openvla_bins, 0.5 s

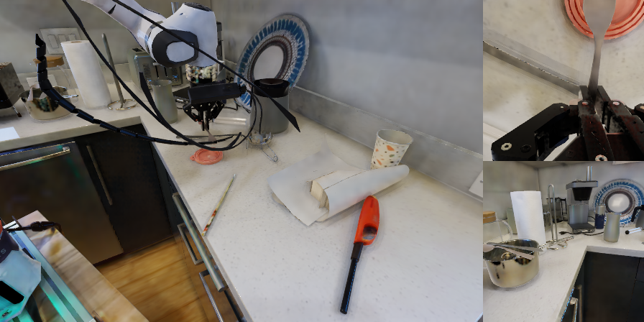R -123 -118 794, -6 72 69, -92 22 -31, 11. Camera 405, 0 -84 -55

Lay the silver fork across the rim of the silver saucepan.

128 129 128 128 128 127 1
